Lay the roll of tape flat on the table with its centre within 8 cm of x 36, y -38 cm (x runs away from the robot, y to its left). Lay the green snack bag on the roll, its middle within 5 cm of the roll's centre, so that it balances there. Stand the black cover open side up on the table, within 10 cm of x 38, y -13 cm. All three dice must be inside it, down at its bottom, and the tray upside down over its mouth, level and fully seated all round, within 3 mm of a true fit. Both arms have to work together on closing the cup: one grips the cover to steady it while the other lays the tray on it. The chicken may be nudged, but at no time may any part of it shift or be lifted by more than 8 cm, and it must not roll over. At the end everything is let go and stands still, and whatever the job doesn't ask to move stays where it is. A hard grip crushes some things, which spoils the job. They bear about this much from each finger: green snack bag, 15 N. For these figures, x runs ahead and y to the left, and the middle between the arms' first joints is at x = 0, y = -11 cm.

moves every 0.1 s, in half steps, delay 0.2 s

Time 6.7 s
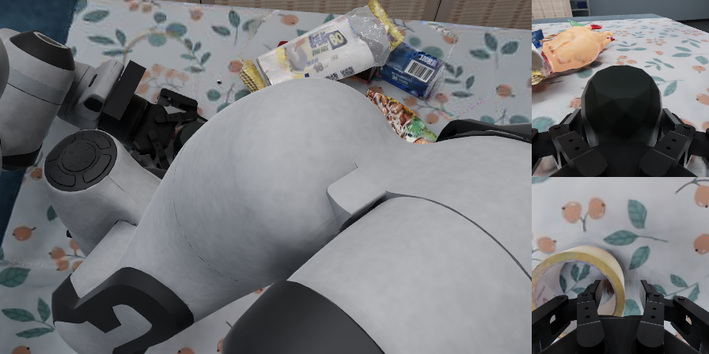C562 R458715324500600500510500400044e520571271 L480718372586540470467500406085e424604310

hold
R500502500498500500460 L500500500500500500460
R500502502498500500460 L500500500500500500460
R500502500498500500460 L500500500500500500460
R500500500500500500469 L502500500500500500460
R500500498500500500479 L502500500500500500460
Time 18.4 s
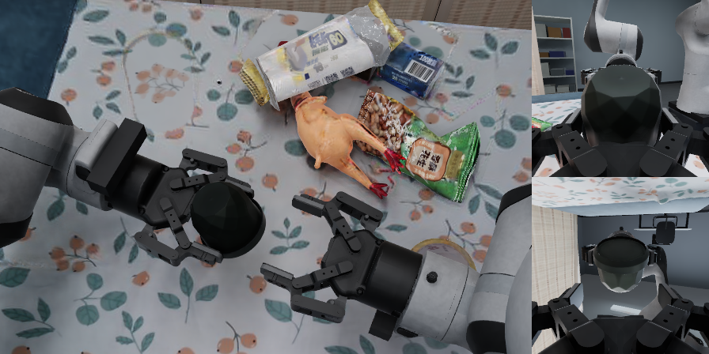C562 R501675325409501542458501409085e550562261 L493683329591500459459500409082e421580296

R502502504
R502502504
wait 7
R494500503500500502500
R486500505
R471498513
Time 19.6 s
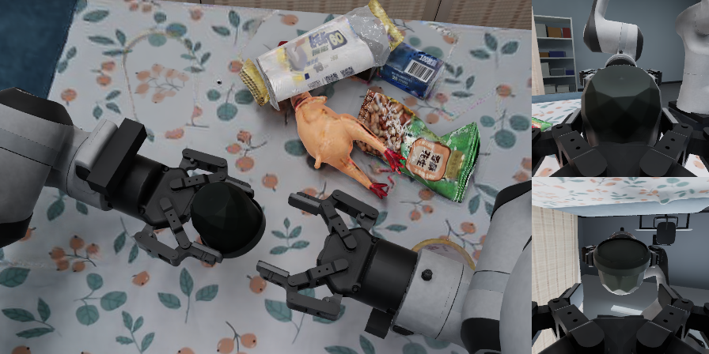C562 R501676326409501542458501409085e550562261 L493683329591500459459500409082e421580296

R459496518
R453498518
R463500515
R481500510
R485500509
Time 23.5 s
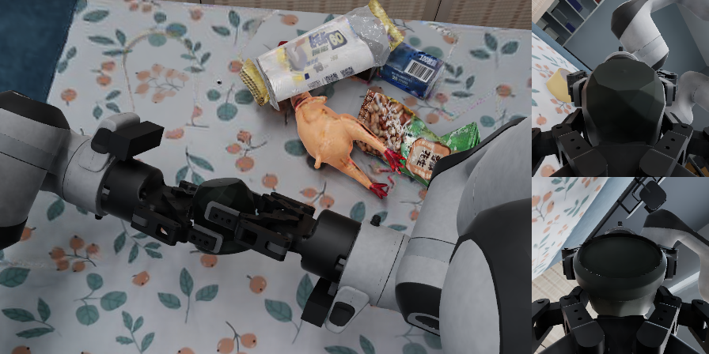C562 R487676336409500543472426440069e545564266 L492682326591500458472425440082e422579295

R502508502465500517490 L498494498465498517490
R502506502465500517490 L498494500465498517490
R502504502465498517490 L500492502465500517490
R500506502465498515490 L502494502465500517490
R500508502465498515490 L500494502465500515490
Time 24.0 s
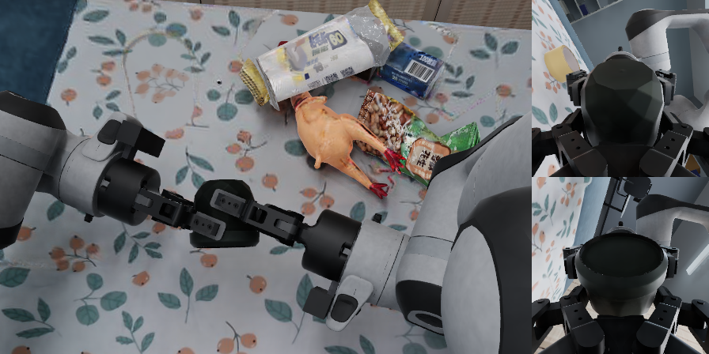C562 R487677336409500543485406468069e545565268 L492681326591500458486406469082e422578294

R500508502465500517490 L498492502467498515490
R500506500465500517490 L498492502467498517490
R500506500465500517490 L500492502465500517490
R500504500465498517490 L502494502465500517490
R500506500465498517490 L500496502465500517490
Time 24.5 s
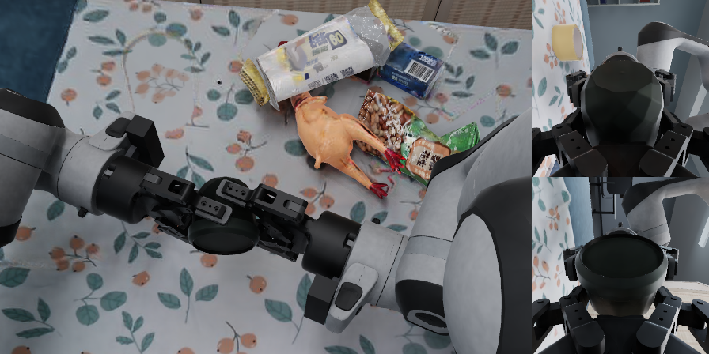C562 R487679336409500542501400501069e546566269 L492679326591500458501400501082e423577293

R500508500465498515490 L500494504465498517490
R498506500467500517490 L500492504465498515490
R498506498465500517490 L500492504465498515490
R500506498465500517490 L500496504465500517490
R500506498465498515490 L502494504465500517490
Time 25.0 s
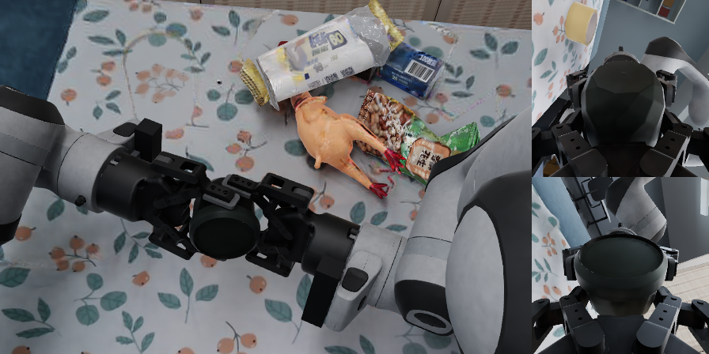C562 R487680336409500542516407534069e547567270 L492678326591500458516408535082e423576292

R500504498465498517490 L503492506467500517490
R498506498465498517490 L501494506467500517490
R498506496465500517490 L501496506465500517490
R498504496465500515490 L503496506465500515490
R498502496465500515490 L503496506465498515490
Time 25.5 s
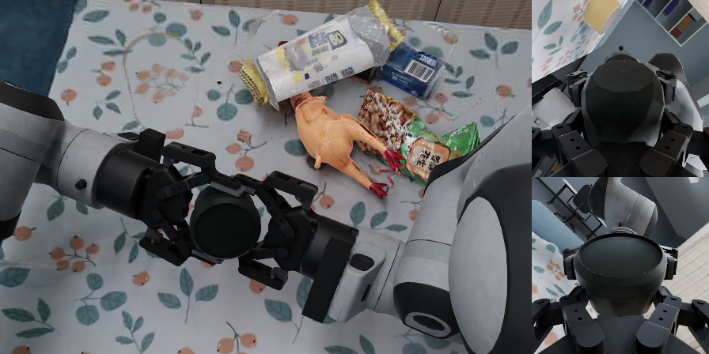C562 R486682336409500542529428563069e547568272 L492677326590500457530428562082e424576291

R498502496465500517490 L501496508465498515490
R498502496465500517490 L501496506465500517490
R500502496465500517490 L503496508465500517490
R500502496465498517490 L503498508465500517490
R497502494467498517490 L503498508465500515490
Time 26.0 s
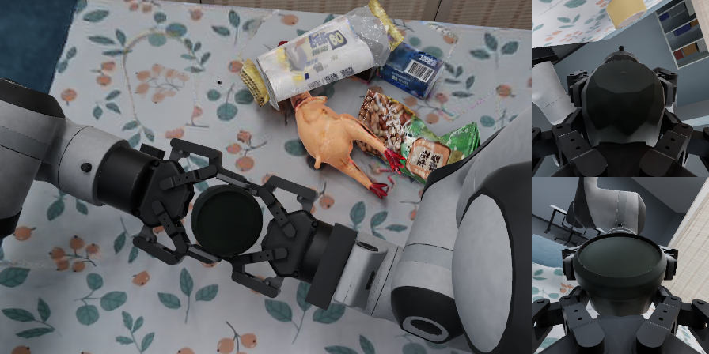C562 R486683334409500542538458582069e548568272 L493677327590500457539458582082e424576291

R497502494467500517490 L501498506465500515490
R497500494465500517490 L503498508465498515490
R498500496471500513490 L503500508473498514490
R498498498477500510490 L503500506479500512490
R500498498488500505490 L500500504489500507490
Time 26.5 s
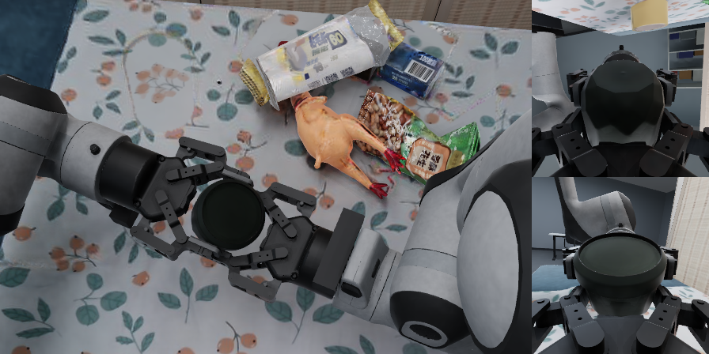C562 R485683333409500542542492591069e549569272 L493676328590499457542493590082e425576292

hold
hold
hold
L500500502500500500514
hold
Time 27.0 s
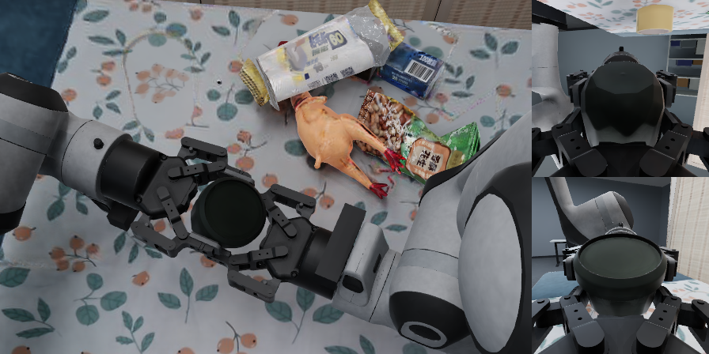C562 R485683333409500542542500591069e549568272 L493676329590500457543501590082e425576292

L498500502
L496500502
L487500507
L477500510
L463498517503500506500
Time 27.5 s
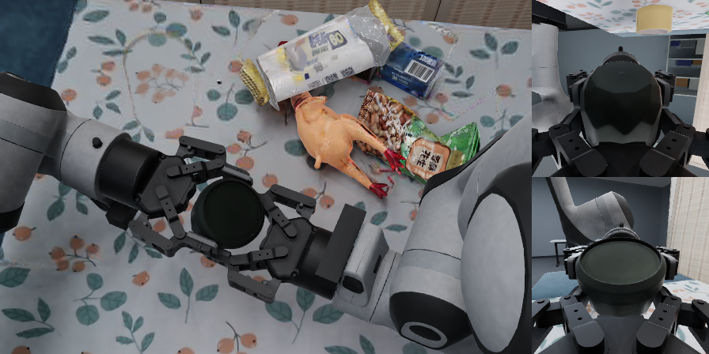C562 R485683333409500542542500591069e549568272 L493676329591500458542501591085e425576291

L454498520505500512500
L454496522510500523500
L458494520515500529500
R500510500495500494490 L471498511515500533500
R500518500493500487490 L482504504513500533500
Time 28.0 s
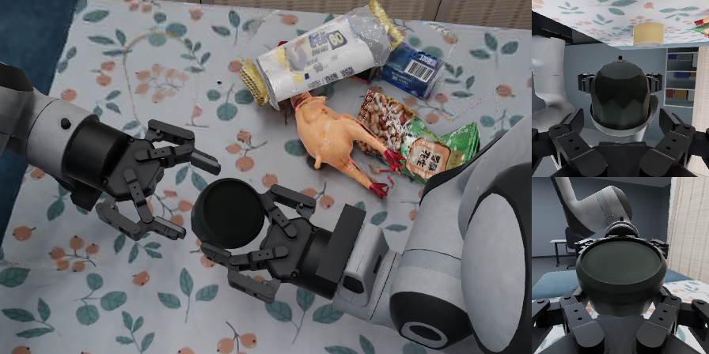C562 R485683333409500542542500591069e549568272 L482676334590513458542501591085e423573288

R498530500490500477490 L494512501515500533500
R498534500487500471490 L498512500515500533500
R498540498485500467490 L498510498515500533500
R498540500483500467490 L496510498515500533500
R498540502483502467490 L496510498515500533500
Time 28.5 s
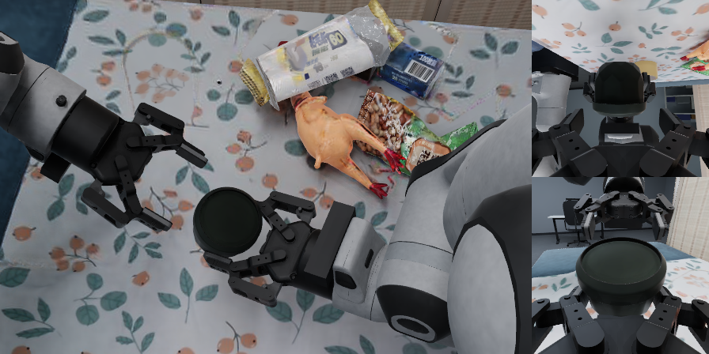C562 R486691332411520540541500591069e546565268 L479678336581545462542501591085e424564276

R498542502485502469490 L498512498515500535500
R500542500487502471490 L500518498515498535500
R500542500487500471490 L500522498515498533500
R498538504493500485490 L502528496515500533500
R494536505498502500490 L502532496515500533500
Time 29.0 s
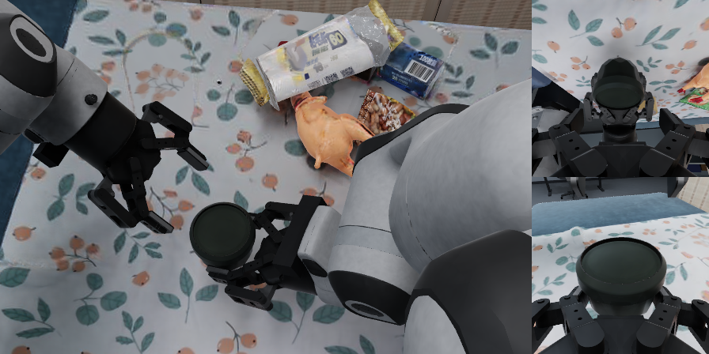C562 R486703331421550536541500591069e540564266 L478681336563572470542501591085e426558264

R502536502505502516490 L506534495515500535500
R506534501512502523490 L504534496517500535500
R503526506510502521490 L502532498517500533500
R502526504505502512490 L502532498515500533500
R496516502 L500532498515500533500
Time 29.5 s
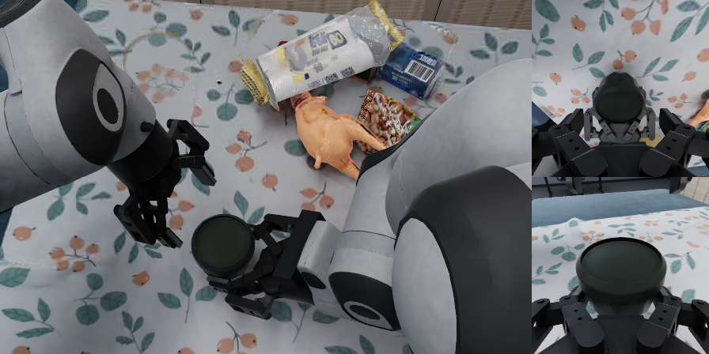C562 R486711331418544537541501591069e541570275 L479690336537591482542501591085e429557260

R496510502 L504528500515498529500
R498510502 L504520500510498521500
R500508502 L500516500507500515500
R500504502 L498514504507500515500
R502506500 L500516502507500515500
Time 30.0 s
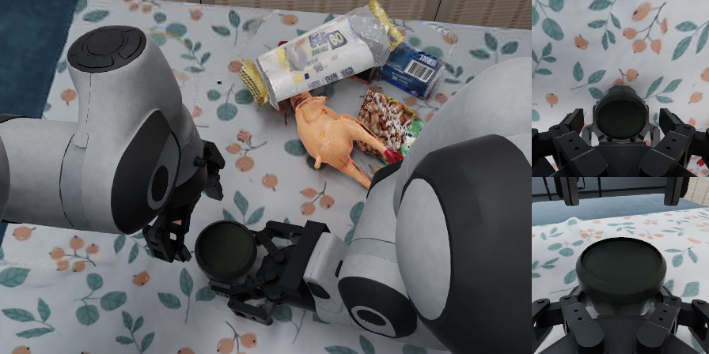C562 R486715332416540538541501591069e543575280 L479696335514599492542501591085e433558260

R502508500 L502516500507500515500
R502508500 L502512502507500511500
R502508500 L500510502507500511500
R502508500 L500506502505498506500
R502508500
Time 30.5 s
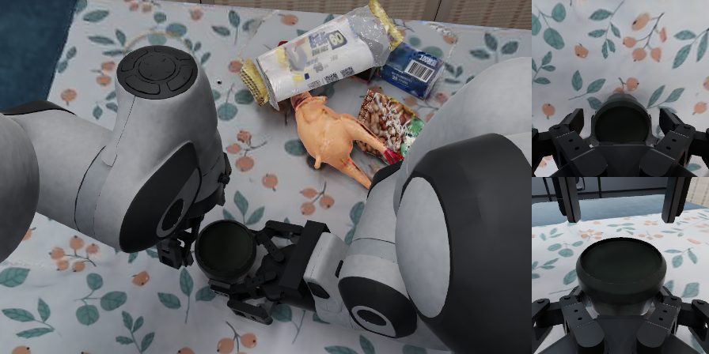C562 R486715332416540538541501591069e543575281 L480700334502600498542501591085e435559261

R502508500
R502508500
R502508500
R502508500
R502508500
R502508500
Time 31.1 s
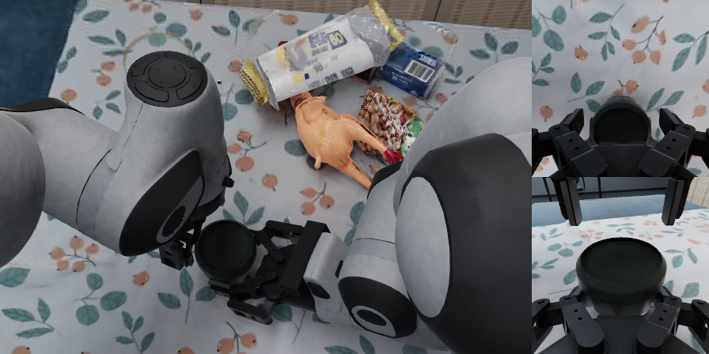C562 R486715332416540538541501591069e543575281 L479700335500600499541501591085e436559261

R502508500
R502508500
R502508500
R502508500
R502508500
R502508500 L500506500
R502508500 L502510500
R502508500 L502524500
R502508500 L504532498
R502508500 L506536497
R502508500 L508532497
R502508500 L514520495
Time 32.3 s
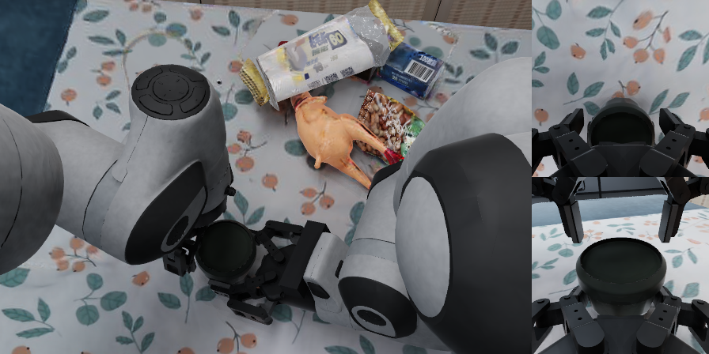C562 R486715332416540538541501591069e543575281 L480706334500600499541501591085e438561264

R502508500 L519512492
R502508500 L521504492
R502508500 L518500494
R502508500 L514500497
R502508500 L508500497
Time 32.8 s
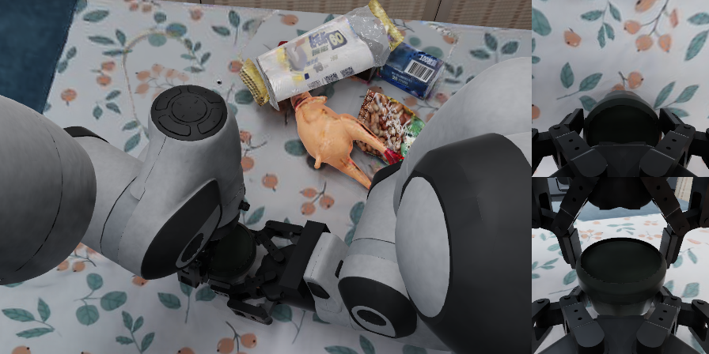C562 R486715332416539538541501591069e543575281 L484710332500600499542500591085e442563267

R502508500 L510500495
R502508500 L510500495
R502508500 L512498495
R502508500 L508500497
R502508500 L504500500
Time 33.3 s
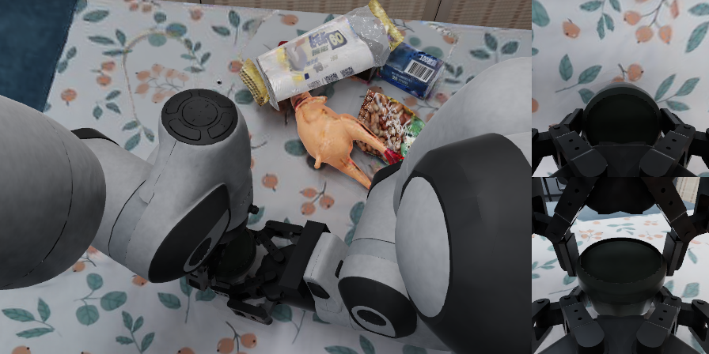C562 R486715332416539538541501591069e543575281 L486710331500600500542500591085e442563266

R502508500 L502500500500500502460
R502508500 L502498500500502502460
R502508500 L500498500500500502460
R502508500 L500500500500500500460
R502508500 L500500500500500500460
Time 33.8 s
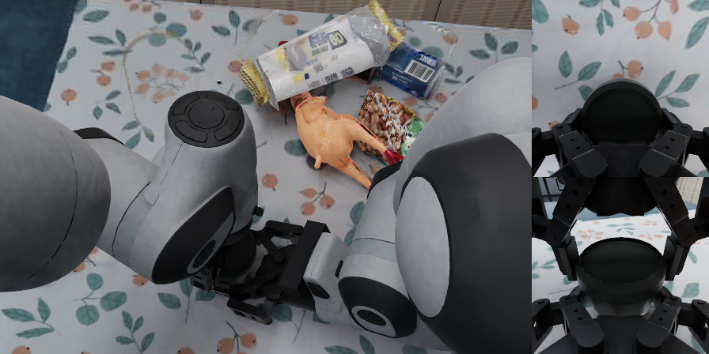C562 R486715332416539538541501591069e543575281 L487710331500600500542500591081e443563266

R502508500 L500500500500500500460
R502508500
R502508500
R502508500
R502508500
R502508500
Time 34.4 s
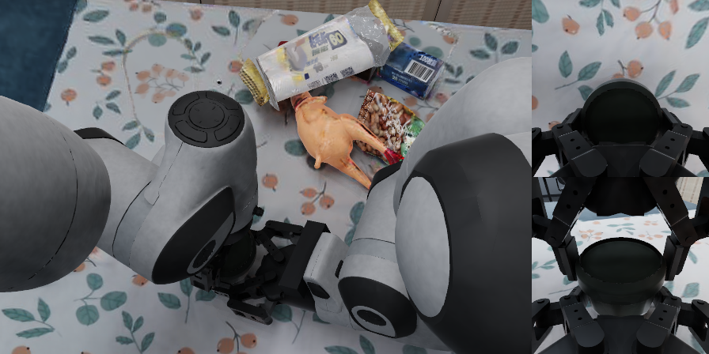C562 R486715332416539538541501591069e543575281 L487710331500600500542500591081e443563266

R502508500
R502508500
R502508500
R502508500
R502508500
R502508500
R502508500 L500496500
R502508500 L500492500
R502508500 L502482500
R502508500 L502472500
R502508500 L513464493495500494490
R502508500 L523462488493500489490
R502508500 L533464483490500481490
R502508500 L537468483490500477490
R502508500 L529478483490502483490
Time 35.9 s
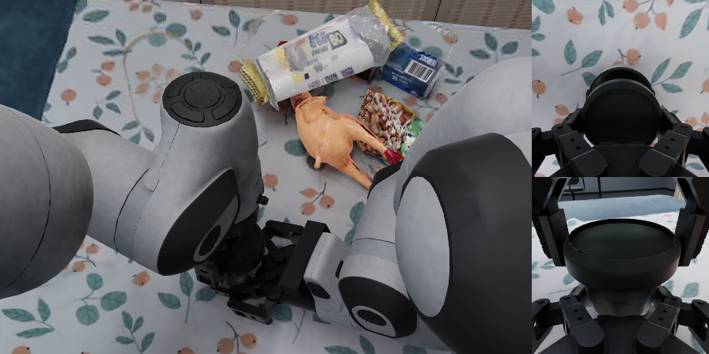C562 R486715332416539538542501591070e543575281 L491702329506600497541501591081e440560262

R502508500 L519486488495502488490
R502508500 L506492497
R502508500 L500496500
R502508500
R502508500
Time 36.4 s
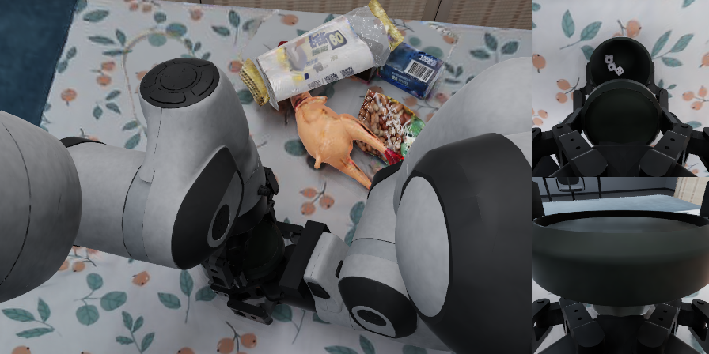C562 R486715332416539538542501591070e543575281 L497698327517598491542501591081e438559260

R502508500
R502508500
R502508500
R502508500
R502508500
R502508500
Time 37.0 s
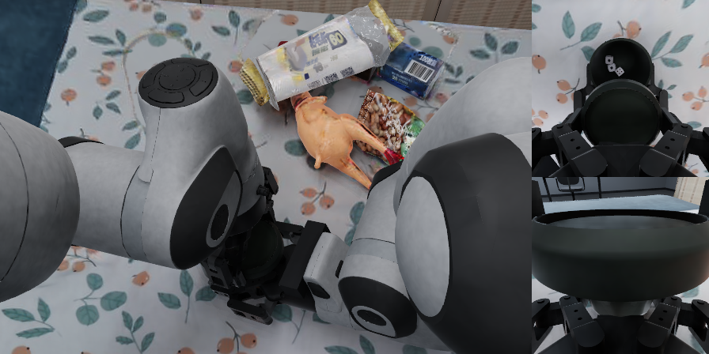C562 R486715332416539538542501591070e543575281 L496698327517598491542501591081e438559260

R502508500
R502508500
R502508500
R502508500 L490504503501500506490
R502508500 L483508508503500510490
R502508500 L465516517508500519490
R502508500 L460522520510498521490
R502508500 L471518515507498515490
R502508500 L485518509505500510490
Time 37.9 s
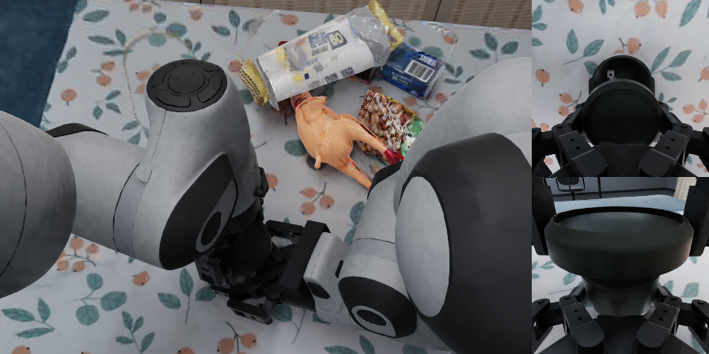C562 R486715332416539538542501591070e543575281 L491700329508600495542501591081e438559261

R502508500 L487520509505500510490
R502508500 L491516507503500506490
R502508500 L498514504
R502508500 L500514502
R502508500 L500514502
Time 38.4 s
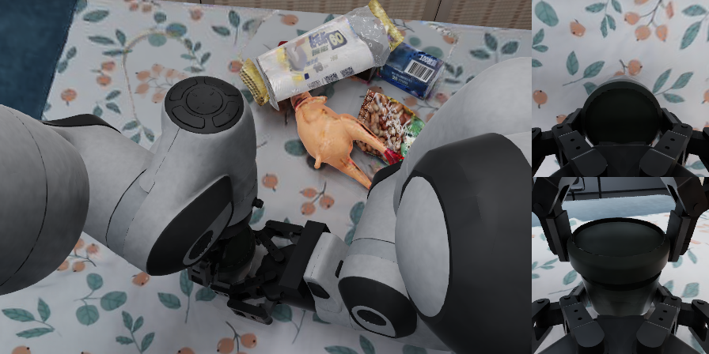C562 R486715332416539538542501591070e543575281 L487704331500600499542501591081e440561263

R502508500 L502514502
R502508500 L502512502
R502508500 L502512502
R502508500 L502514502
R502508500 L502514502
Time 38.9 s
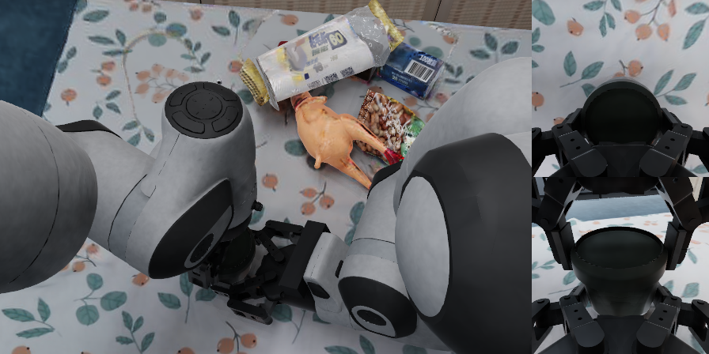C562 R486715332416539538542501591070e543575281 L487707331500600499542501591081e441562265

R502508500 L502510502
R502508500 L502508502
R502508500 L502506502
R502508500 L502504500
R502508500 L502504500
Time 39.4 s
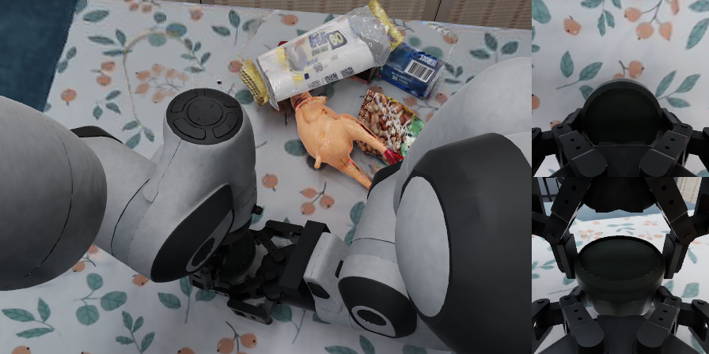C562 R486715332416539538542501591070e543575281 L487710331500600499542501591081e442563266

R502508500
R502508500
R502508500
R502508500
R502508500
R502508500
R502508500
R502508500
R502508500
R502508500
R502508500
R502508500 L500500500500500500514
R502508500 L500500502
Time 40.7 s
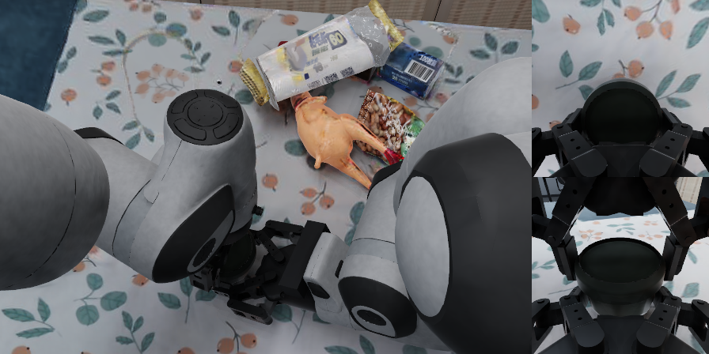C562 R486715332416539538542501591070e543575281 L487710331500600499542501591081e443563267

R502508500 L498500502
R502508500 L496500502
R502508500 L483496508
R502508500 L473496513
R502506500500500498516 L463482515
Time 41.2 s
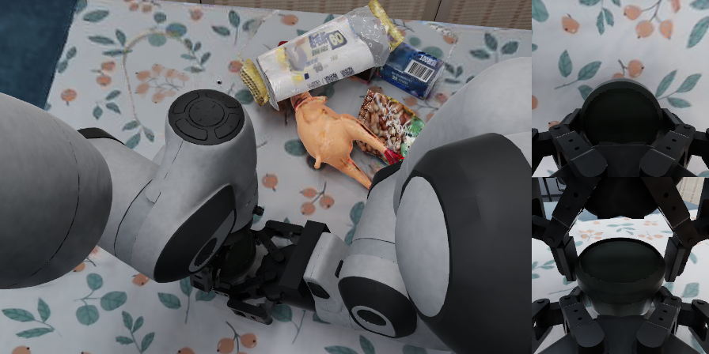C562 R486715332416539538542501591070e543575281 L487710331500600499542501591085e442563267

R502506500500500498516 L463466515
R508504497500500498516 L467444511
R512498495500500498510 L469434511
R510490495 L478452506
R519482490 L476452506
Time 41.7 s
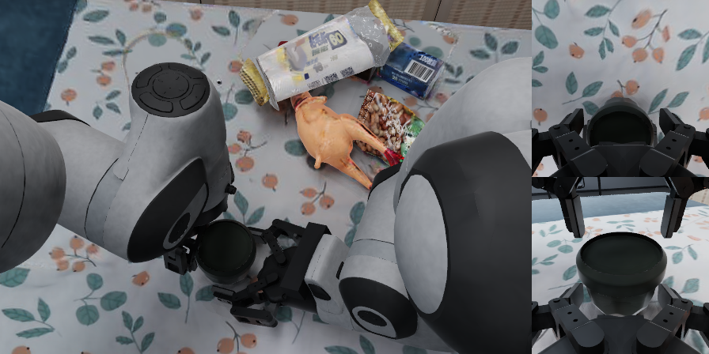C562 R487717332417541538542500591085e544575281 L479703335500600499542501591085e437560263

R531476485 L473446509
R535476485 L471438509
R535456485504496496500 L467428511
R535438487507494491500 L465424511
R535410493510490483500 L461414516
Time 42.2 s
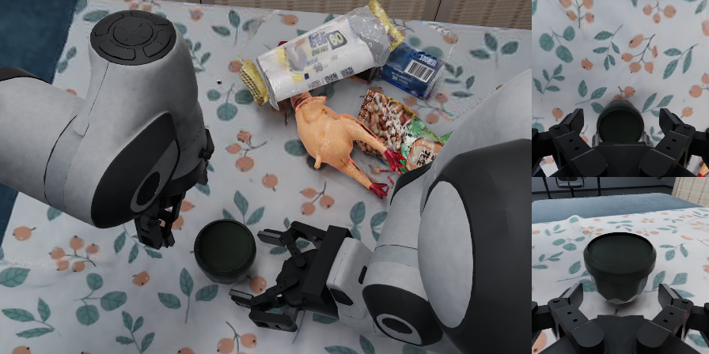C562 R493713329417541538541499591085e545571275 L474689337501600499542501591085e429556254

R532400493512488479500 L461414514
R518420498510490481500 L474450506
R508446497507494489500 L486478503
R505472493503494494500 L492494501
R510476497503496494500 L490490503
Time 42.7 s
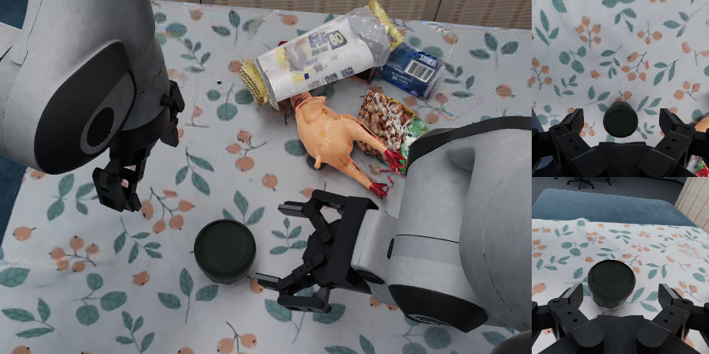C562 R500692328421550536532484593085e543557251 L467671341501600499542501591085e422553245

R508472499503498494500 L490488501
R504476496 L490490501
R502484496500498496500 L492494499
R504484498502496496500 L492496499
R504482498 L492496499
